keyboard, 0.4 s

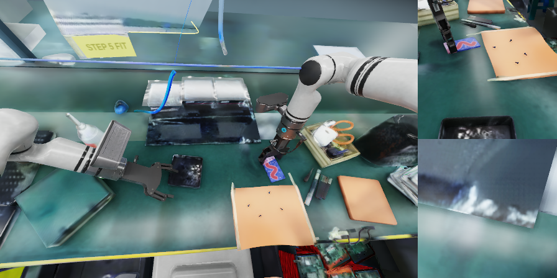R 261 507 212, 6 98 -18, 96 0 29, 66. L -80 465 108, 76 65 -7, -8 -1 -100, 66. Camera 529, 6 87 49, 100 -7 0

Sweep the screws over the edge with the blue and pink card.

R> a1 f7
